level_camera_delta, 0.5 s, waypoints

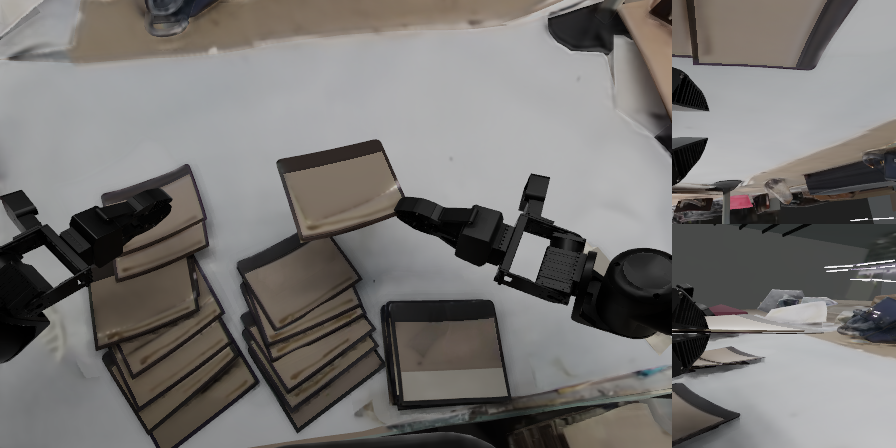R 108 550 306, -86 16 48, 16 99 -4, 3. L -301 598 346, 54 39 74, 37 -91 20, 21. Camera 720, 0 89 45, 100 0 0

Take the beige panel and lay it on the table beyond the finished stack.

R500500500500500500497 L309556518477490548501
